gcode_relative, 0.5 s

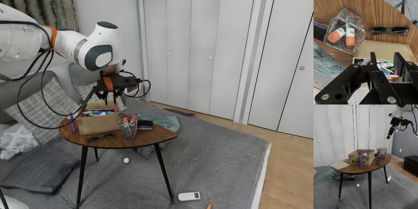R 552 47 239, 23 27 -93, -75 66 0, 34. Camera -67 -478 567, 83 39 -41, 42 -91 -2

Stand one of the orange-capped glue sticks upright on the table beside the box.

G91 G1 X0.1 Y0.0 Z-0.4 A0.0 B0.0 C0.0 S33.9
